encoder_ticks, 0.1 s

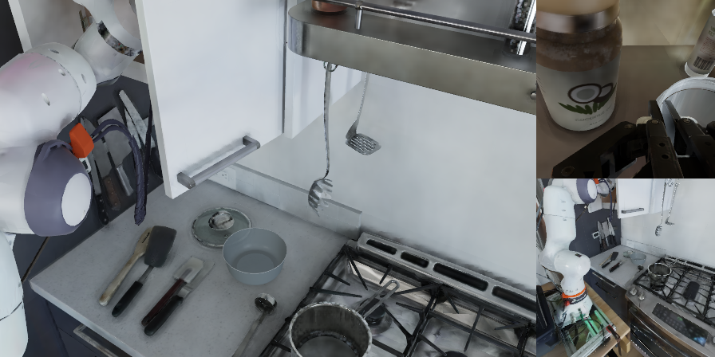R joints 28 15 1 -75 -45 135 -134, 750 303 622, 85 -9 -51, -4 -99 12, 9. Camera -26 -519 1048, 61 52 -60, 65 -76 0
2362,2220,2059,1195,1539,3587,529,9

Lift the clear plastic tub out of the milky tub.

2358,2226,2056,1196,1537,3611,529,0
